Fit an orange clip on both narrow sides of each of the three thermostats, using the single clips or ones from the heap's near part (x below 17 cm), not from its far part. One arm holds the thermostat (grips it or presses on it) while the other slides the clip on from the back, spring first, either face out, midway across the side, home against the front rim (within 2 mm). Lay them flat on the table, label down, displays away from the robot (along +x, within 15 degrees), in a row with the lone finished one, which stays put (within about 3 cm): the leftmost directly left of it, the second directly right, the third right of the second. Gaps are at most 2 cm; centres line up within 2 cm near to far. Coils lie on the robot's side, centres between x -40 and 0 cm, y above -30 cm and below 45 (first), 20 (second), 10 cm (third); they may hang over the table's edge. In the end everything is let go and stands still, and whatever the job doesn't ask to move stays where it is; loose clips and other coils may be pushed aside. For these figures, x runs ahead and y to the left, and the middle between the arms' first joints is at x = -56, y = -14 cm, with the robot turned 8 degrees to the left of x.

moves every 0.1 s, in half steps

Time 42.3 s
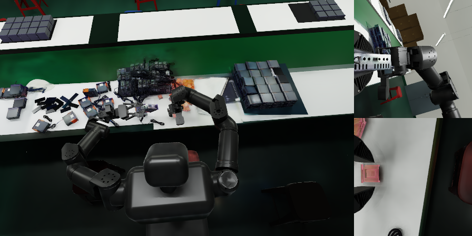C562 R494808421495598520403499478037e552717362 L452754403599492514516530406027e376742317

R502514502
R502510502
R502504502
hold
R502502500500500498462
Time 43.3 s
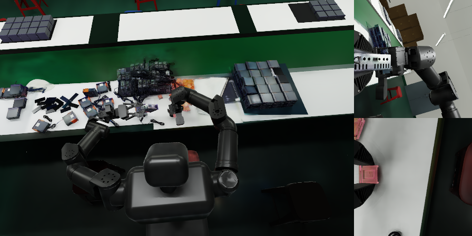C562 R494809422495598521403500477027e551717362 L452754403599492514516530406027e376742317

R500494498
R500478498
R500464498
R498448496e518486499
R498442492e520484499
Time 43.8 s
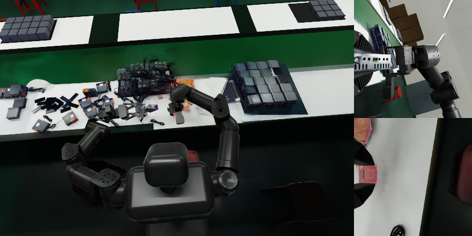C562 R494803421496598520403501478027e553715362 L452754403599492514516530406027e376742317

R494452494
R496464496
R500480498
R500490500
R500496500
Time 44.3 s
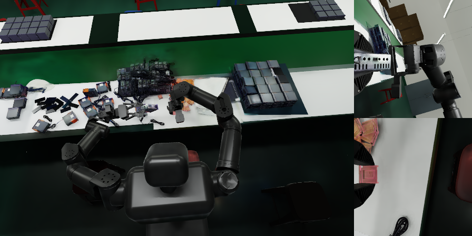C562 R494796419495598520403500477027e556712362 L452754403599492514516530406027e376742317

R500496502
R500496502
R500496502
hold
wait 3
R502502500500506502490
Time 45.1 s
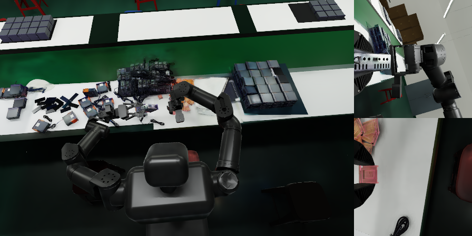C562 R494796420495598521402499478027e557713362 L452754403599492514516530406027e376742317

R504504498498510504490
R509508490497520510490
R511508489497528516490
R511508485493528518490
R507504484493528520490
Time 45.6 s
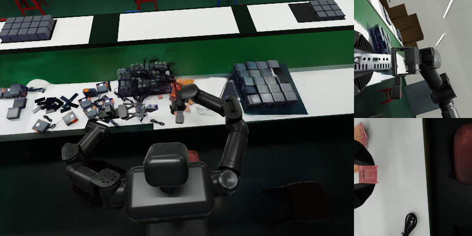C562 R496797418489597519401489498027e566715360 L452754403599492514516530406027e376742317

R507498484495530520490
R507494480493528520490
R501488478491526522490
R501484482493528522490
R497478482493526522490
